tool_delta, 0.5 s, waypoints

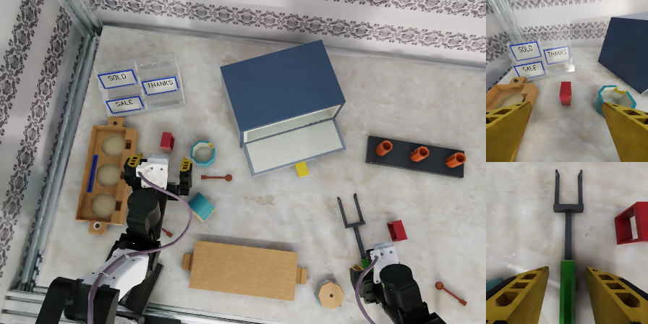R 291 923 -20, -11 85 51, 98 0 20, 48. L -189 868 222, 4 37 93, 99 7 -7, 93. Camera 946, 0 97 24, 100 0 0

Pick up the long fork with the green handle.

R496501505500499500501 L500500500500500500500
